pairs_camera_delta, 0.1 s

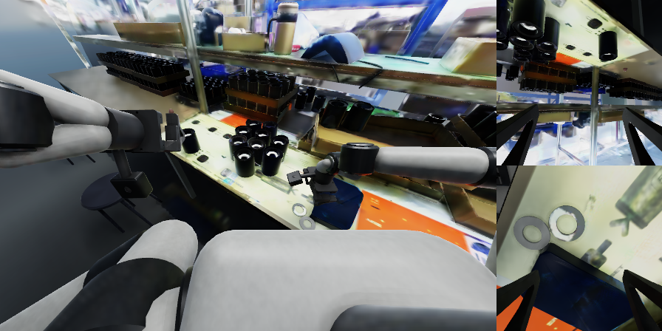R 239 102 517, 2 69 72, -2 -72 69, 89. L -193 -65 308, -1 -13 99, -100 2 -1, 89. Base. Camera 537, -1 -69 -72

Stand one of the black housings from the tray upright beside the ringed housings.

R: position x=+12 y=-17 z=-4 rotation rx=+2.8 ry=-1.3 rz=-6.7 grip=+1 | base forward=+0 left=+0 turn_left=+0.0
